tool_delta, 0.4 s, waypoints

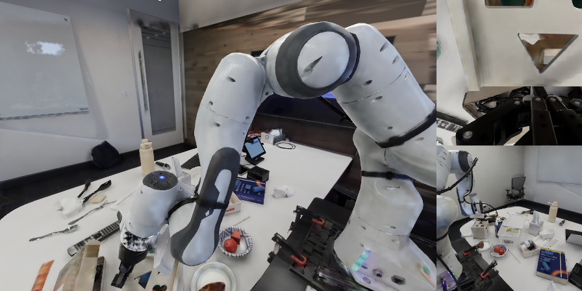R -247 520 331, -37 93 0, -1 0 -100, 0. Camera 654, 1 34 94, 100 -3 0

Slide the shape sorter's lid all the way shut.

R500500491500502500499
